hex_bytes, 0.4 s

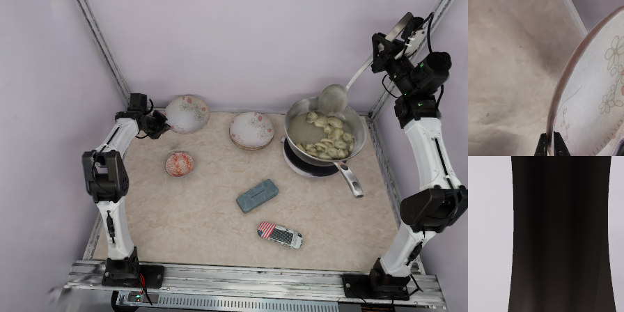R 401 445 683, -37 -24 90, 92 7 39, 8. L -291 854 703, 36 78 51, 59 -61 52, 3. Camera 965, -1 84 54, 100 1 0

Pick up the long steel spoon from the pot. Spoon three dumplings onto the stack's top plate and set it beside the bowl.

800800800800800800FFF7F479E8498198097F8FFF
